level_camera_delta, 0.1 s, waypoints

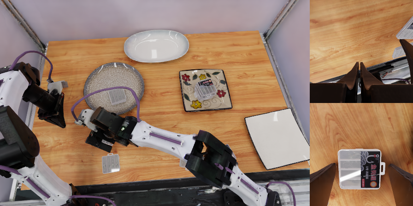R -190 777 204, -60 78 19, 31 1 95, 86. L -346 717 230, 30 94 -14, 95 -30 4, 0. Camera 795, 0 91 40, 100 0 0

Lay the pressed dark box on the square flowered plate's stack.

R500501500500500499501 L500500499500500500500
